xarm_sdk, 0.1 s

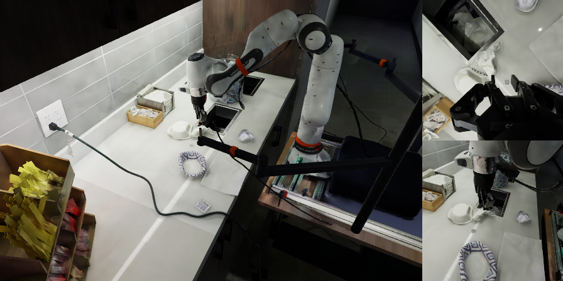R 496 173 130, 3 -13 -99, -76 64 -10, 42. Camera -102 1189 928, 37 -70 -62, -88 -48 2
arm.set_servo_cartesian([496.1, 172.7, 129.7, -174.0, -4.9, -130.2])
arm.set_gripper_position(404)

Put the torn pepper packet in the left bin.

arm.set_servo_cartesian([511.7, 206.0, 103.0, -176.9, -9.0, -122.4])
arm.set_gripper_position(403)
